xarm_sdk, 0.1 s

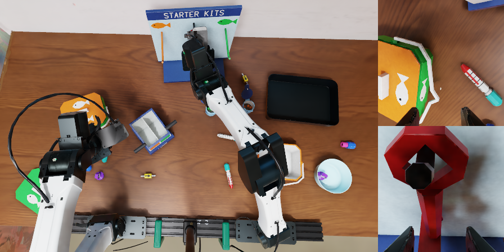R 600 -3 173, 86 7 -51, 10 -99 2, 34. L 283 288 166, 42 10 -90, -78 -47 -42, 30. Camera 145 6 874, 25 1 -97, 3 -100 0
right.set_servo_cartesian([599.7, -3.0, 173.3, 177.2, -59.4, 8.1])
right.set_gripper_position(300)
left.set_servo_cartesian([282.8, 288.3, 165.6, -155.1, -7.1, -62.4])
left.set_gripper_position(263)

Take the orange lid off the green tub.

right.set_servo_cartesian([564.3, -4.0, 204.8, 178.5, -61.7, 6.5])
right.set_gripper_position(302)
left.set_servo_cartesian([309.2, 313.0, 165.8, -161.8, -5.8, -65.7])
left.set_gripper_position(261)
